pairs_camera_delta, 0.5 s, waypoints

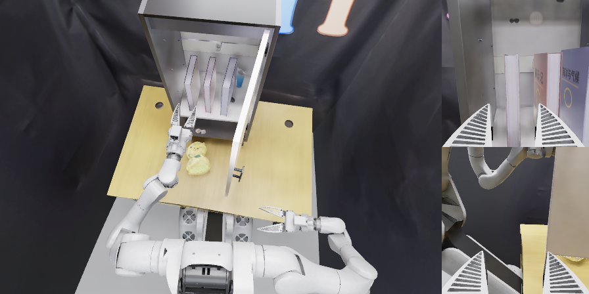R 193 346 1144, -98 -4 22, 12 -93 36, 88. L -154 -177 1074, 16 -89 43, 99 16 -2, 66. Camera 1420, 1 -37 -93

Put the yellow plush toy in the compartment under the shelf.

R: position x=+0 y=+0 z=+0 grip=+2 | L: position x=+11 y=+62 z=+70 rotation rx=-0.1 ry=-17.0 rz=+28.3 grip=+53
